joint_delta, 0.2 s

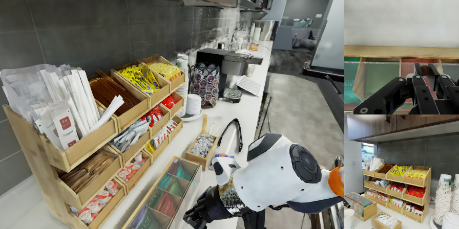R joints 96 36 -63 -145 -36 193 79, 468 292 67, 55 2 -83, -6 100 -1, 16. Camera 362 608 571, 42 -77 -48, -87 -49 3

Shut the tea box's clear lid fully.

R469543526513513536512484
